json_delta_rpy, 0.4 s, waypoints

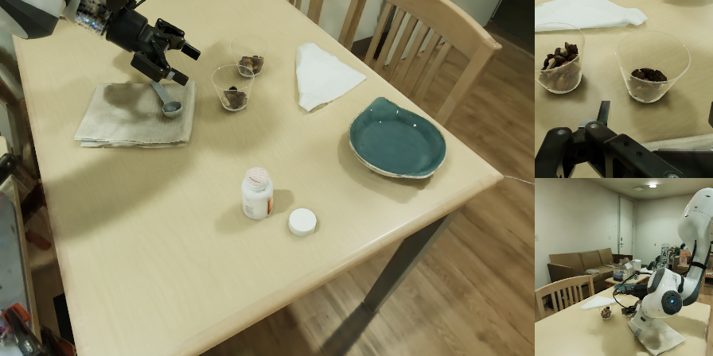R 534 195 78, 66 -51 -55, -60 -80 1, 88. Camera 351 -418 506, 32 53 -78, 87 -50 1

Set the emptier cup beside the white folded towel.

{"arm": {"position": {"x": 55.8, "y": -37.7, "z": -53.8}, "rotation": {"roll": 0.3, "pitch": 0.0, "yaw": -0.1}}}
